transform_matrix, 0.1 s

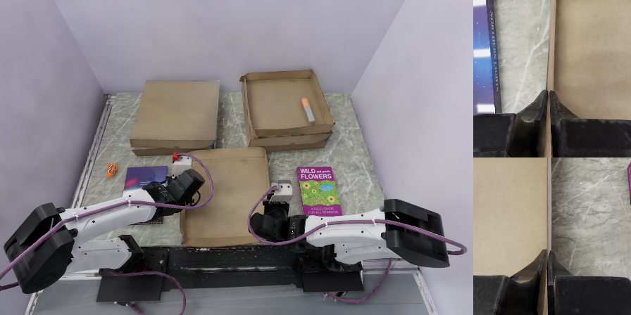R 184 -132 58, 91 1 -42, 1 -100 0, 2. L 221 167 58, 68 6 -73, 1 -100 -7, 2. Camera -122 7 858, 51 -3 -86, -2 -100 2
right matrix: 0.424 0.010 0.905 0.184 0.005 -1.000 0.009 -0.132 0.905 0.001 -0.424 0.058; gripper: 0.002
left matrix: 0.735 0.013 0.678 0.221 -0.035 -0.998 0.057 0.167 0.677 -0.066 -0.733 0.058; gripper: 0.002

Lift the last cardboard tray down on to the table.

right matrix: 0.425 0.021 0.905 0.191 0.004 -1.000 0.021 -0.130 0.905 -0.005 -0.425 0.051; gripper: 0.000
left matrix: 0.740 0.004 0.672 0.225 -0.027 -0.999 0.035 0.163 0.672 -0.044 -0.739 0.050; gripper: 0.000
